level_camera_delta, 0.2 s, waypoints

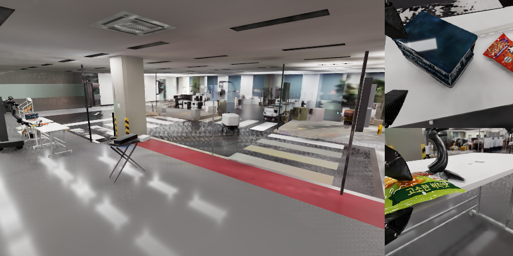R -4366 1112 5263, 91 40 9, -40 92 -4, 44. L -5258 745 6015, 39 87 30, -68 50 -54, 79. Camera 1100, 0 22 98, 100 0 0

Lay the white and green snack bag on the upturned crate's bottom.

R498502500500500500494 L500500500500500500501
